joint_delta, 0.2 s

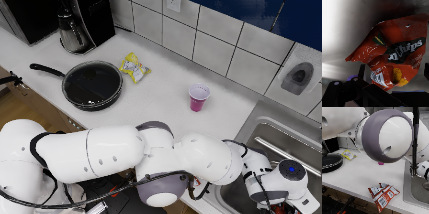R joints -46 80 -11 -55 4 155 19, 496 -675 -85, 12 -35 -93, 95 33 0, 87. Camera 38 -383 887, 47 33 -82, 58 -82 0

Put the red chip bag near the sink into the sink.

R520394498350502543494500
